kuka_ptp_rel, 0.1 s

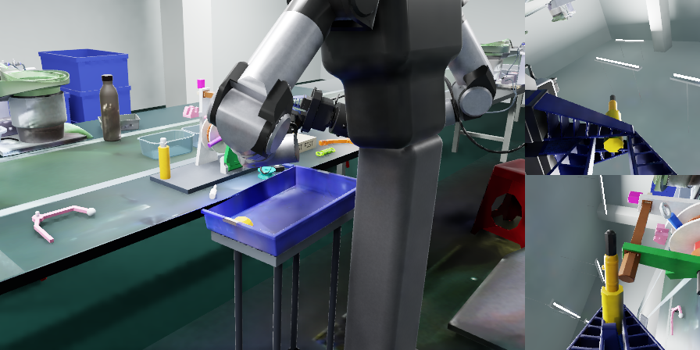R joints 15 -24 34 -108 13 -34 8, 302 4 220, 73 62 29, 32 5 -95, 16. L joints -8 48 -57 -110 35 -35 -62, 297 -6 219, 59 -79 17, 74 61 29, 31. Camera -569 1004 473, 64 -69 -33, -73 -68 1

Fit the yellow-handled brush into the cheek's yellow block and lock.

R: GRIP(0.0)
L: PTP_REL {A1 0.02, A2 0.30, A3 0.05, A4 -0.39, A5 0.29, A6 0.43, A7 -0.08}
L: GRIP(0.0)
